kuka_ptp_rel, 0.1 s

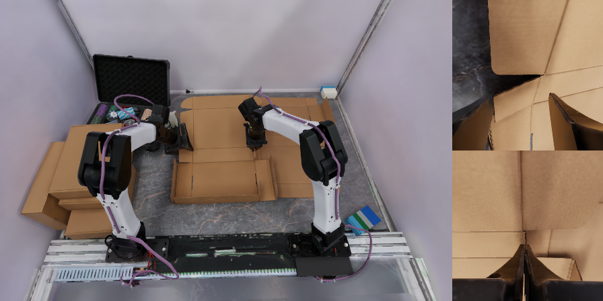R joints 28 120 91 -46 11 26, 383 -112 44, 31 -3 -95, 1 -100 4, 1. L joints -10 106 66 -21 17 -20, 382 174 41, 38 -37 -84, 2 -91 41, 57. Camera -160 26 866, 54 -2 -84, -3 -100 1

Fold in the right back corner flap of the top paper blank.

R: PTP_REL {A1 0.02, A2 0.02, A3 0.07, A4 0.18, A5 -0.41, A6 0.00}
R: GRIP(0.0)
L: PTP_REL {A1 -1.19, A2 -0.36, A3 0.30, A4 -0.32, A5 -0.17, A6 -0.83}
L: GRIP(55.9)
